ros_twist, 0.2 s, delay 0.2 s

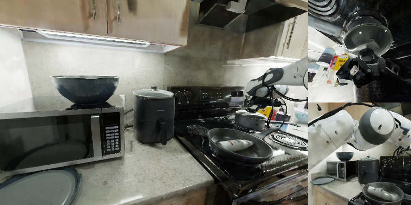R 665 -598 132, 39 -34 -86, 67 75 0, 57. Camera 158 442 386, 88 -41 -24, -41 -91 3

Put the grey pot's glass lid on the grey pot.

twist: {linear: {x: -0.006, y: 0.007, z: 0.106}, angular: {x: 0.00, y: 0.00, z: 0.00}}
gripper: {position: 0.068}
